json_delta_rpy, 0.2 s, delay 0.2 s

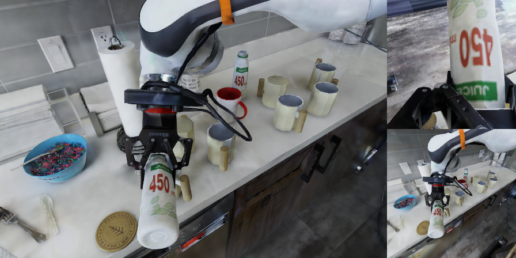R 458 446 153, -60 41 -69, 41 89 17, 57. Camera 187 505 521, 67 -36 -65, -51 -86 -5

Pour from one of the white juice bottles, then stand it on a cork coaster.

{"arm": {"position": {"x": -0.7, "y": 0.9, "z": -7.4}, "rotation": {"roll": -2.7, "pitch": -6.6, "yaw": 0.2}, "grip": 0.20}}
